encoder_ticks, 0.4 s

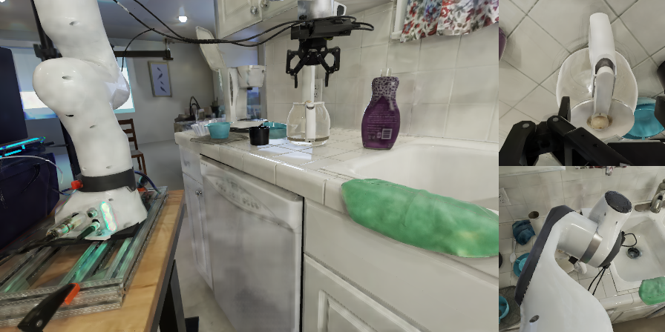R joints -3 -3 7 -118 22 121 -79, 560 105 389, 10 32 -94, -96 30 0, 79. Camera 271 -621 375, 12 95 -28, 99 -14 -4
2011,2009,2125,702,2297,3420,1155,79

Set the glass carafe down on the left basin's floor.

2015,2024,2130,671,2306,3465,1143,63
